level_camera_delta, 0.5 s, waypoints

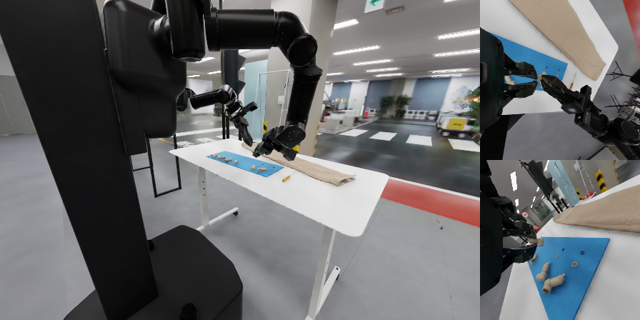R 81 279 927, -34 48 80, -46 66 -59, 15. L 55 245 954, 35 76 -54, -50 -33 -80, 7. Camera 361, 0 33 94, 100 0 0

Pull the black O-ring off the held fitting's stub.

R500500500500500500485 L508537525524499493498
